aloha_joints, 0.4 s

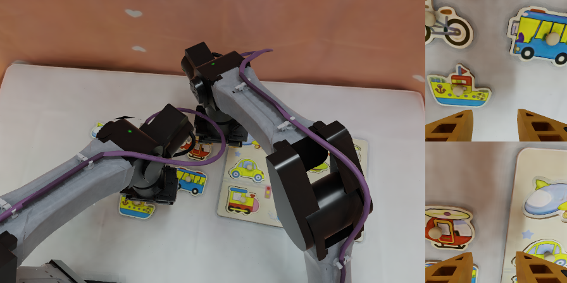R joints 33 121 92 -64 0 35, 327 -20 53, -3 -2 -100, -4 -100 3, 30. L joints -33 87 53 -56 0 -31, 204 100 67, 0 0 -100, -2 -100 0, 31. Camera 24 -26 813, 37 3 -93, 8 -100 0
[-0.571, 1.511, 0.921, -0.976, -0.003, -0.546, 0.33, 0.572, 2.111, 1.610, -1.113, 0.002, 0.609, 0.32]

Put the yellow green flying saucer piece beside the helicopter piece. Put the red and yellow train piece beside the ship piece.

[-0.746, 1.667, 1.112, -1.026, 0.004, -0.756, 0.34, 0.405, 1.924, 1.411, -1.071, 0.005, 0.409, 0.34]
